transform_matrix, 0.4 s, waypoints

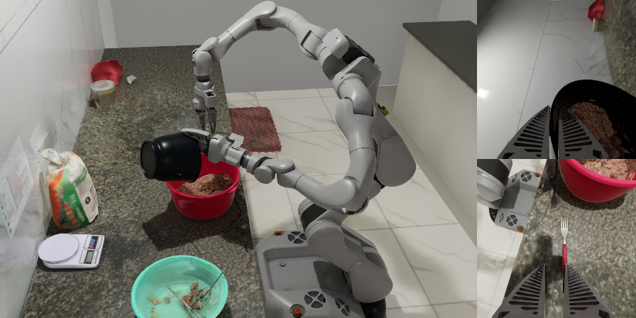R 468 -321 148, -4 14 -99, 96 27 0, 33. L 566 30 355, 84 -51 18, 13 -12 -98, 14. Camera 536 1569 1289, -9 -82 -56, -99 11 0
right matrix: -0.271 0.962 -0.041 0.468 0.952 0.275 0.136 -0.321 0.142 -0.003 -0.990 0.148; gripper: 0.033
left matrix: -0.525 0.129 0.841 0.566 -0.850 -0.125 -0.512 0.030 0.039 -0.984 0.176 0.355; gripper: 0.014

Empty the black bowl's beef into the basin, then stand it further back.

right matrix: -0.271 0.962 -0.042 0.468 0.952 0.274 0.135 -0.321 0.141 -0.003 -0.990 0.148; gripper: 0.034
left matrix: -0.553 0.253 0.794 0.540 -0.829 -0.075 -0.554 0.023 -0.081 -0.965 0.251 0.348; gripper: 0.000
